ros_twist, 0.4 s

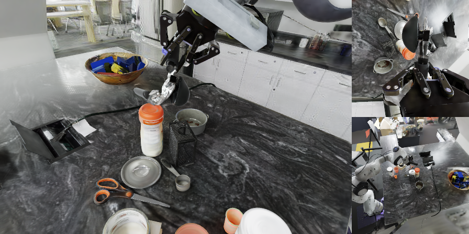R 617 227 335, 51 7 -86, 71 53 46, 31. Camera 384 575 489, 43 -69 -58, -83 -55 5

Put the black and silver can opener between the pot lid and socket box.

twist: {linear: {x: 0.206, y: 0.097, z: -0.120}, angular: {x: 0.03, y: -0.04, z: -0.67}}
gripper: {position: 0.000}
